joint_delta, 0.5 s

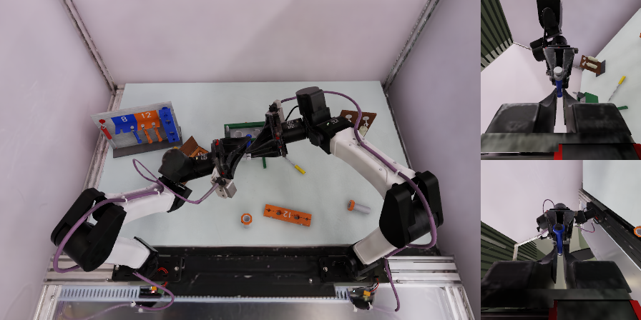R joints 26 89 71 -19 -67 71, 239 1 302, -13 96 -24, -25 -26 -93, 11. L joints -34 80 29 66 43 62, 269 11 291, 20 -96 21, -25 -26 -93, 9. Camera -179 16 960, 51 2 -86, 1 -100 -1

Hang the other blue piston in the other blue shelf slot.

R500500500500500498515 L501499500500501499491
